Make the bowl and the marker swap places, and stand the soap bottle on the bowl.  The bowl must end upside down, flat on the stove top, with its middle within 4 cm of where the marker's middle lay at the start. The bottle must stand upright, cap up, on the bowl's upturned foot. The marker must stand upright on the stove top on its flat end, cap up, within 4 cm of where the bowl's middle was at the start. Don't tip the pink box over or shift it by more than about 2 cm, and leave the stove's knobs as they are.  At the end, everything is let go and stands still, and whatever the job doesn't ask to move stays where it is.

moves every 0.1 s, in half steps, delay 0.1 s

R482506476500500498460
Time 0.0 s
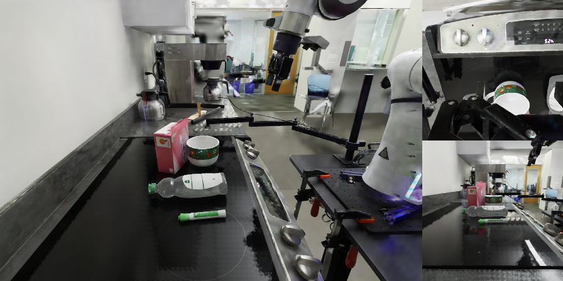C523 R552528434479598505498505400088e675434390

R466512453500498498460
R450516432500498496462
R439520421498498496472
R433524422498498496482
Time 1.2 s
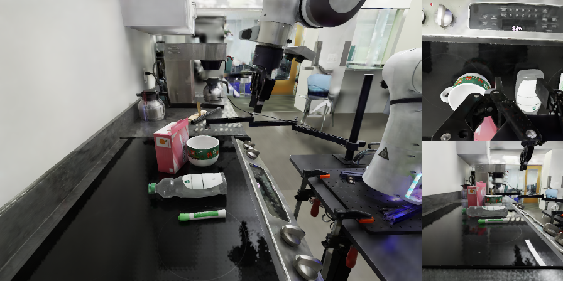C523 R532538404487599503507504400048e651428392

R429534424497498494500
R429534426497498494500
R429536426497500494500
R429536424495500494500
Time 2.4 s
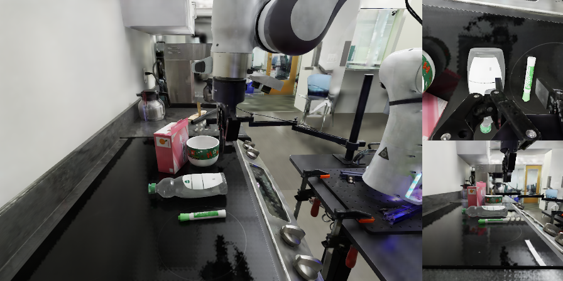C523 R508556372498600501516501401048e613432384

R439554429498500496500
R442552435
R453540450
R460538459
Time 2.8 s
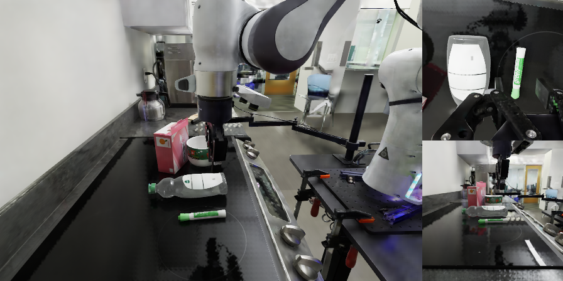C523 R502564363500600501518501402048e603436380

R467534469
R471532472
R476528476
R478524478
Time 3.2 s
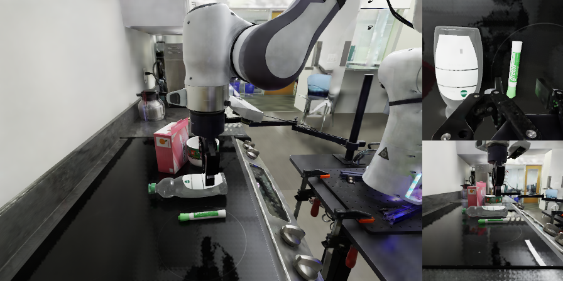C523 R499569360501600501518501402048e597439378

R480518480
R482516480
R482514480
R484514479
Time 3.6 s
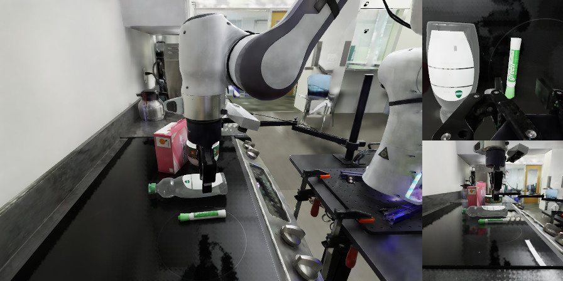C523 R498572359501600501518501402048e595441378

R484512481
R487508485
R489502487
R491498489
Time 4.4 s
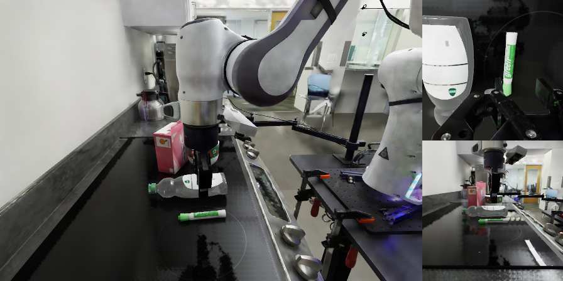C523 R496573356500600500516500401048e593442377

hold
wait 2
R500530502500502498500
R500558504500504498500
R498556504
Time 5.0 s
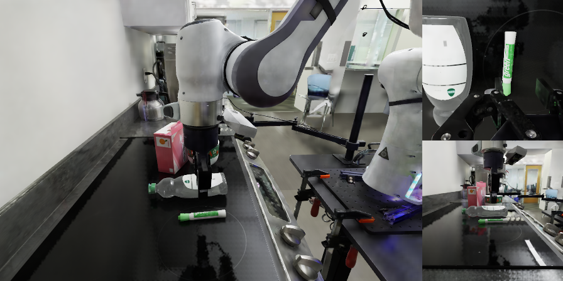C523 R496576356500600500515500401048e592444376

R499564506
R497560506500504498500
R497556506
R495538507
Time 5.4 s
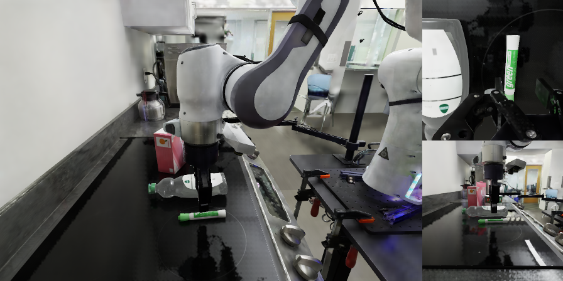C523 R496586356501600500514499401048e587447375

R495532507
R495526507
R495524507
R497522506
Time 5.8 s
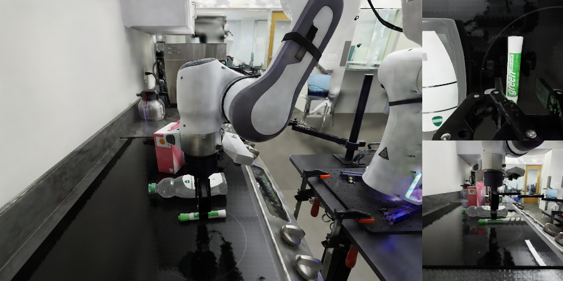C523 R496590356501600500513499401048e584450375

R497522506
R497520506
R497520506
R497518506
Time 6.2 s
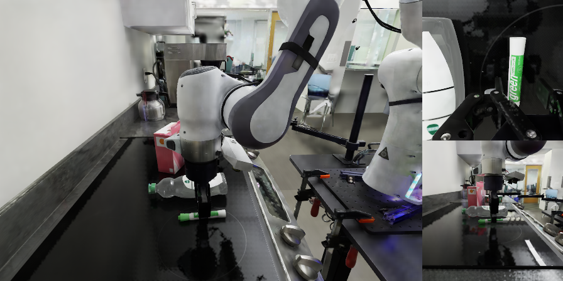C523 R496594356501600500513499401048e583452374

R499512506
R499508506
R499502506
R499500506
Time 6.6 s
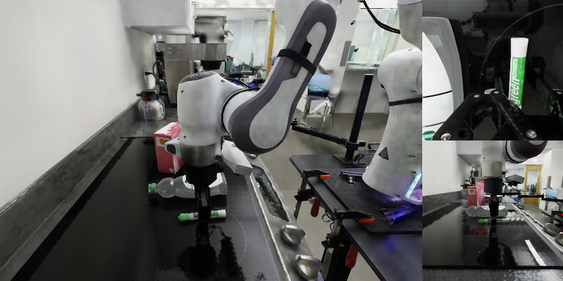C523 R496596356501600500513500401048e582453374

R499498506
R499498506
R499498506
R498498504
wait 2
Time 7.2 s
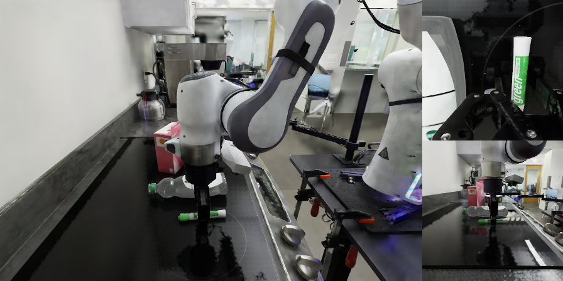C523 R495595357501600500512500401048e582453374

hold
hold
R502500498500500500460
R502500500500500500460
R502500500500500500460
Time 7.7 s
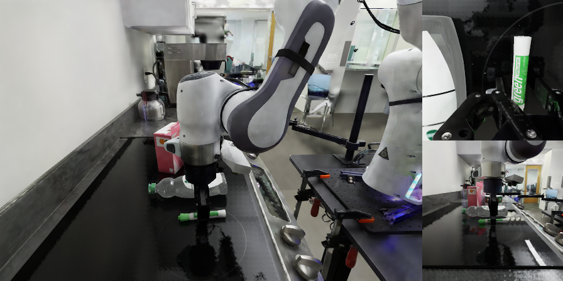C523 R495595357501600500513499401036e582453374

R502500500500500500463
R502500500500500500472
R502500500500500500481
R502500500500500500483
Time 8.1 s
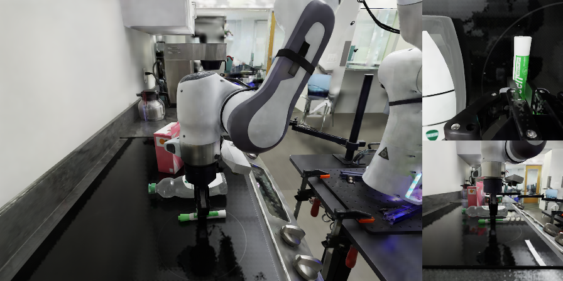C523 R496595357501600500513499401016e582452374

R502500502500500500483
R502500502500500500483
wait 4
R498454498500508500490
R496410496500516500490
R489378487500530500490
R484358481500542498490
R480366474502550496490
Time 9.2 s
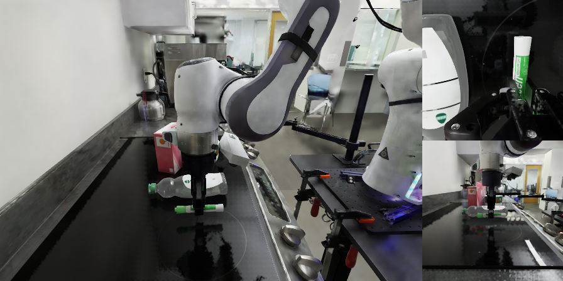C523 R493584356499600499502499400016e586449375

R475384468502554496490
R468408463502556496490
R462426459502556496490
R454442456504556496490
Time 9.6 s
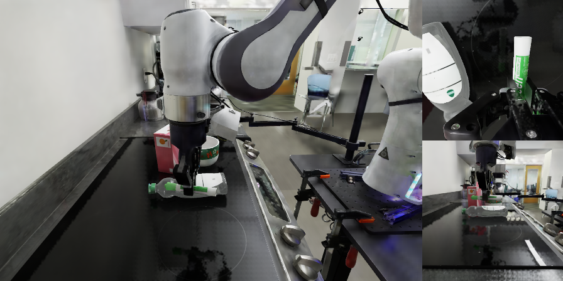C523 R488568351499600498476498403016e590445374

R448452455504556496490
R441466449504556496490
R435478448501556494490
R433492446501556494490
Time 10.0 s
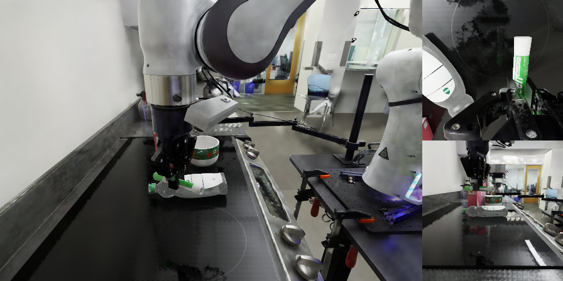C523 R481561344498600498450498413016e589447371

R429500446504556496490
R429512446504556496490
R429518444504556496490
R431528444504556496490
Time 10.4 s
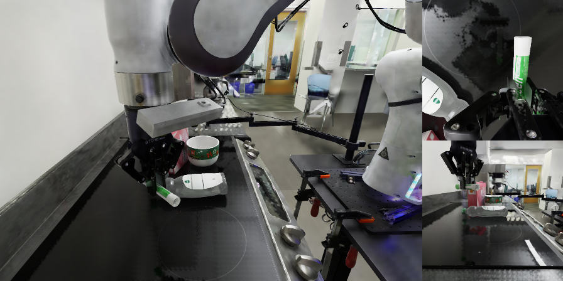C523 R473561337499600498428497430016e583455367

R431534444504556496490
R433544446506556495490
R435552448506556495490
R439566449506556495490
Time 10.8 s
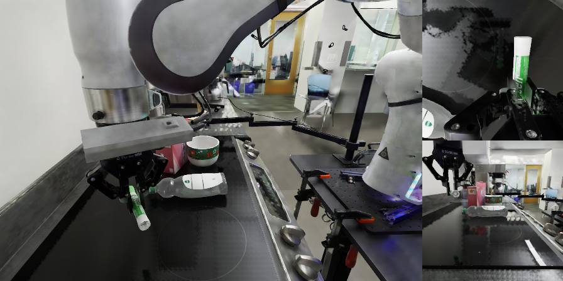C523 R464566330499600498412498453016e575466362

R443574451504556498490
R450584456504552498490
R458588462506546497490
R469576469506538497490
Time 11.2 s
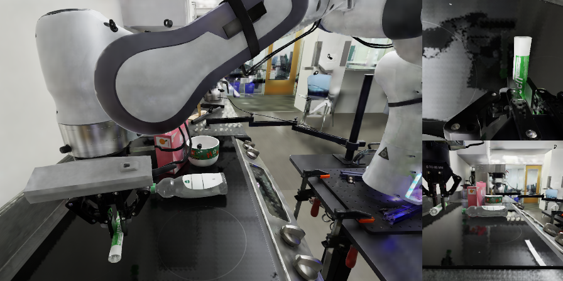C523 R457578325500600498402499478016e569480359

R478568474506528497490
R486554477504520500490
R492544481504514500490
R497534484504510498490
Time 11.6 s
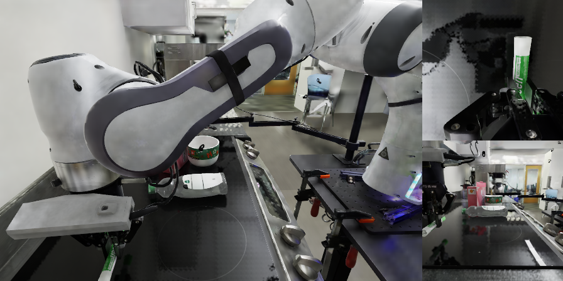C523 R455589324500600498401500490016e566491358

R497526486504508500490
R497522486502508500490
R499518488502506498490
R499518488502506500490
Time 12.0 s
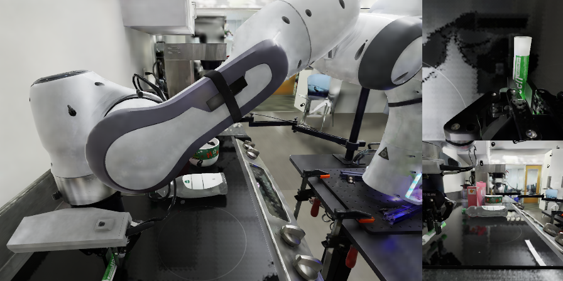C523 R454593323500600499400500493016e565496357

R499518490502506500490
R499518490504506500490
R499512490
R497508488
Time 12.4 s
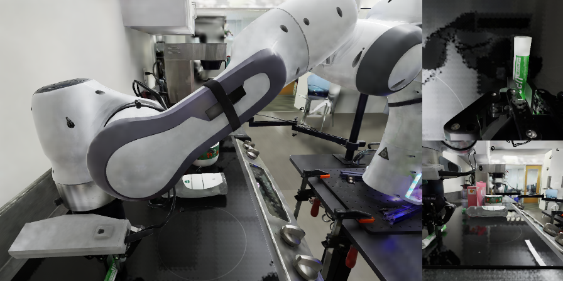C523 R454595323500600499400500495016e565498357

R499504490
R501502490
R503502492
R503502492
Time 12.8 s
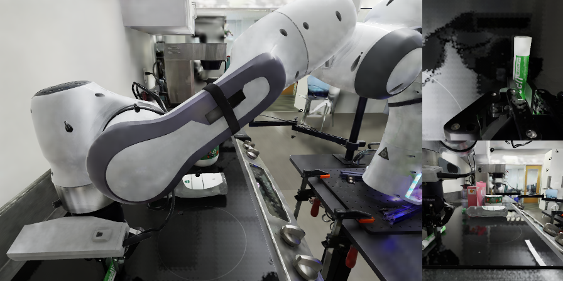C523 R454595323499600499400499495016e565499357

R503502492
R505502491
R506502495
R504502498
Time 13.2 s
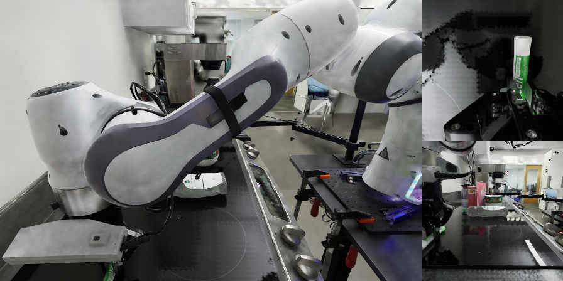C523 R454595321499600500400499496016e565500357

R502502502
R502502504
R502502504
R502502504
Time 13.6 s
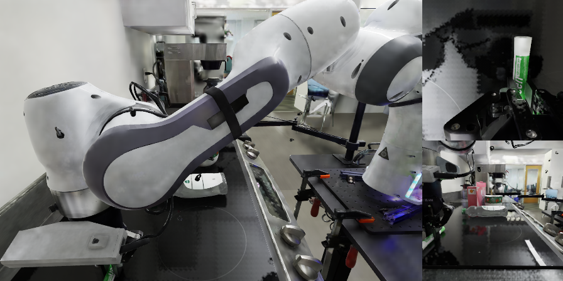C523 R454595321500600500400500496016e565501356

R502502504
R502502504
R502502504
R502502504
R502502504
R502502504
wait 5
R502502502500500498531
R502502502500500498531
R502502500500500498531
R498498498498500500524
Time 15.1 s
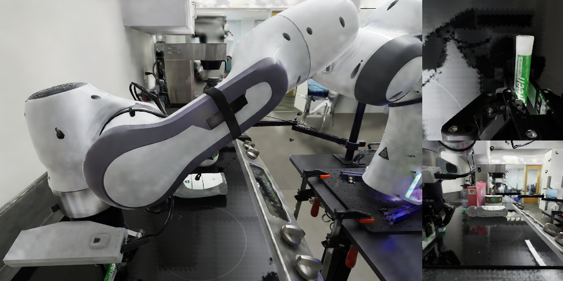C523 R455596322501600501400501496033e565501356

R496498496498498502515
R495496494498498502506
R495496492
R495494492
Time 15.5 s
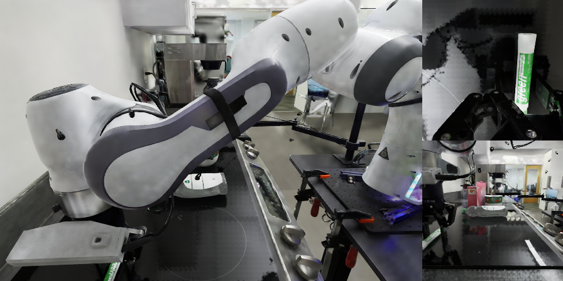C523 R455596322501600501400501496048e565501357

R495494492
R495496492
R495496494
R498496496
R498496498
R500450502
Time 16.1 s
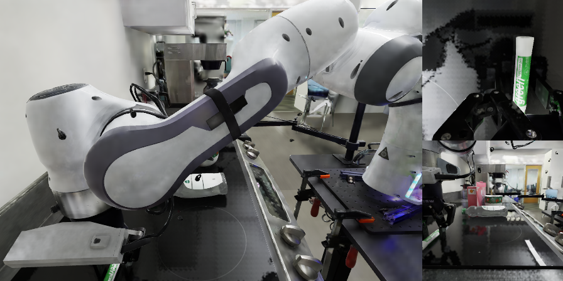C523 R454596321500600500400500496048e565500357

R501404506
R506364524498500498500
R520344542498498496500
R537348575497498492500
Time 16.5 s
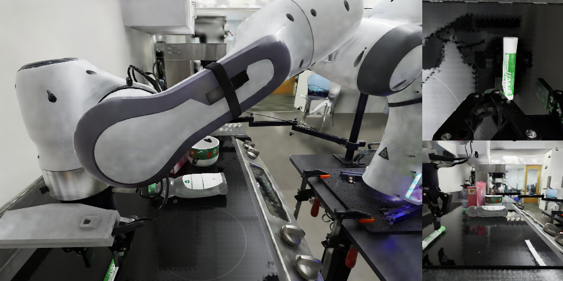C523 R451582321496600498400496495048e566492358

R549360598497498490500
R561380617497498490500
R568394628497498490500
R571418620497498490500
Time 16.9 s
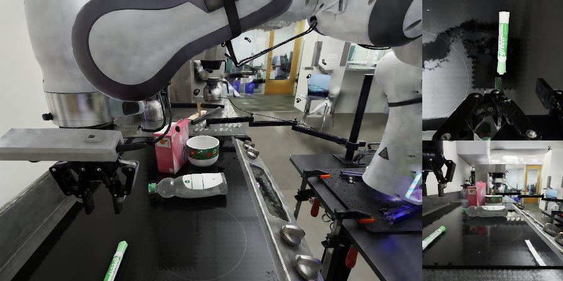C523 R453562335497600496400496493048e570475363

R568436608495498490500
R563448597495498492500
R550466568495500494500
R546470566496500496500
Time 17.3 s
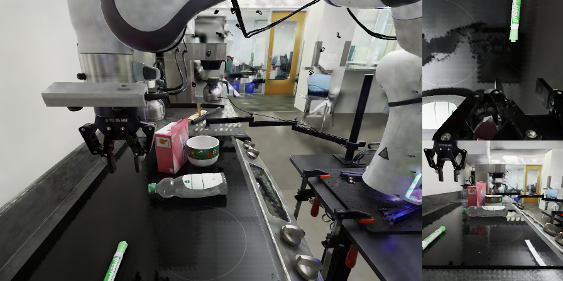C523 R459553350499600494400499492048e575463369

R543470570496500496500
R540466583496498498500
R530472568
R531472572494500499500
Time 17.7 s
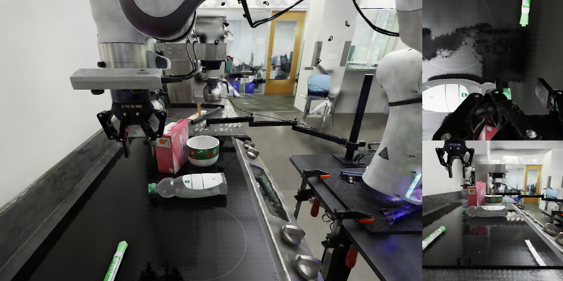C523 R463549360501600493400500490048e578457373

R531472575494500499500
R534472585494500499500
R528476570
R531476572494500499500
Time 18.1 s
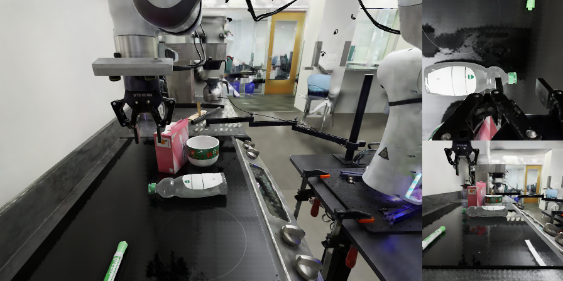C523 R465546372501600491401500489048e581453377

R533476575494500499500
R536476585492500499500
R532480567494500499500
R533480571494500499500
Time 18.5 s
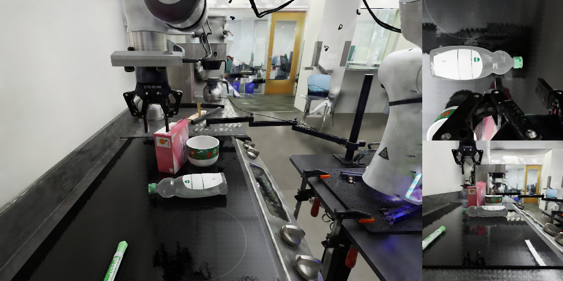C523 R468544383501599488401499488048e583450381

R535482573494500499500
R536482583494500497500
R532484567494500497500
R533484571494500497500
